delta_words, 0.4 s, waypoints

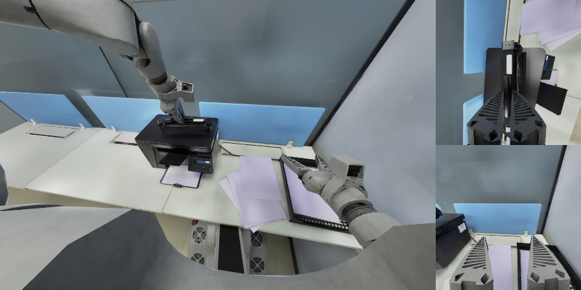R 312 390 317, 6 35 94, 100 0 -7, 119. L -180 335 517, 1 90 43, -2 43 -90, 18. Base. Head 3 45. Camera 688, -2 70 71, 100 3 0

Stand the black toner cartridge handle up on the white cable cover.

R right 0 L up 3 away 2 tipaway 0 close 18 B500500500
